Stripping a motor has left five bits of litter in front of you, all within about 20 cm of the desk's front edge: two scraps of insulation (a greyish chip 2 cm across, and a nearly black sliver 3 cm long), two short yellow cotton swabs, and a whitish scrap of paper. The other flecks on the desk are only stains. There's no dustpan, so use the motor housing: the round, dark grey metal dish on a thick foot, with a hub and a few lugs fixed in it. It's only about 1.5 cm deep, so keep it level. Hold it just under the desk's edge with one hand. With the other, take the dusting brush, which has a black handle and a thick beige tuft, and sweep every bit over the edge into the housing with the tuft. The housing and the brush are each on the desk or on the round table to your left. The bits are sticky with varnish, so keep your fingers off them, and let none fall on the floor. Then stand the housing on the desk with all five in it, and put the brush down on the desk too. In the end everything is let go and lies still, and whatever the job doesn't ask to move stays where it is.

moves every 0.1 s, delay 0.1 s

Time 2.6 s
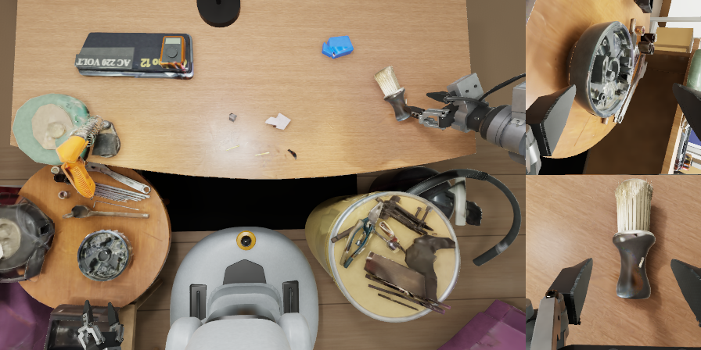C585 R600659305470580552587501549067e629583177 L398690176455549575475413542081e443570085

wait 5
R502507500 L501505503
R504513499 L502511506
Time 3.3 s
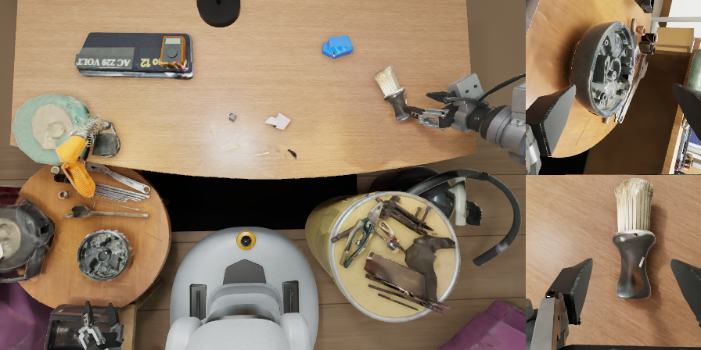C585 R601659305470580552587500549067e629583177 L398690176455549575476413543081e443571085

R506528498 L505523515500501500495e478523506
R507538498499501500500e496508504 L506532519500501500495e472532509
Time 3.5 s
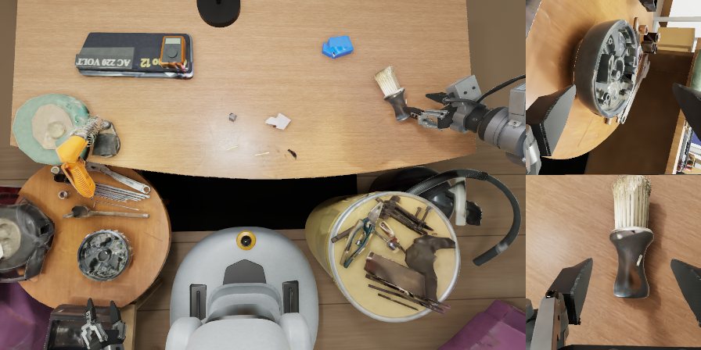C585 R602664305471580553587500549067e628585178 L399695178455549574476413543079e440575086

R502534500e496507507 L505531522500502499494
R499523505 L502528519
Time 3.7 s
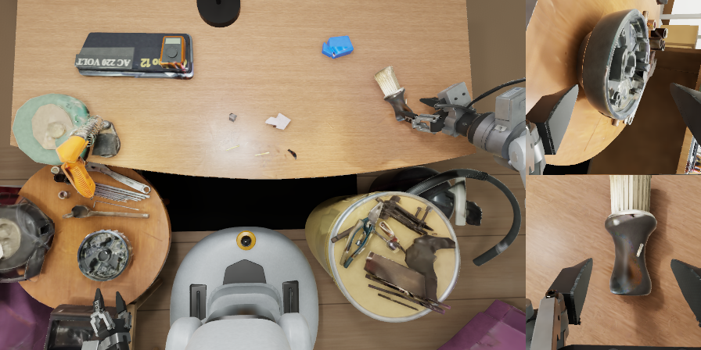C585 R603672304471580552588501548067e627587179 L400701183456549575476413543076e436581088

R496517509500500500495 L496520517
R494517509500500500495 L493514515e472517510
